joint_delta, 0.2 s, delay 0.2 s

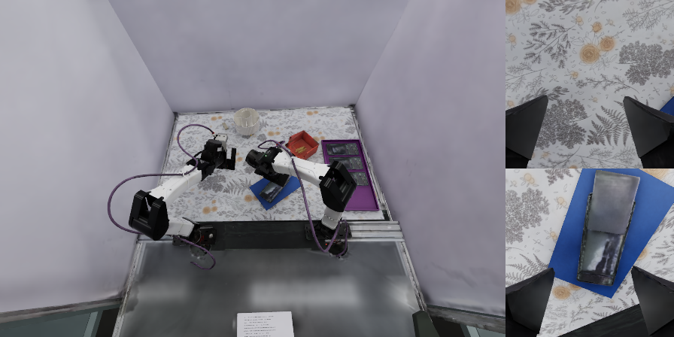R joints 52 100 78 -64 26 83, 239 -71 106, 40 -22 -89, -53 -85 -3, 93. L joints -28 79 51 -17 -10 -10, 333 159 122, 70 -17 -69, -23 -97 1, 93. Camera -179 -20 952, 49 4 -87, -3 -100 -6

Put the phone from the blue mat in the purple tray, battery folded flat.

R535563463505543656499 L501502507499500507501
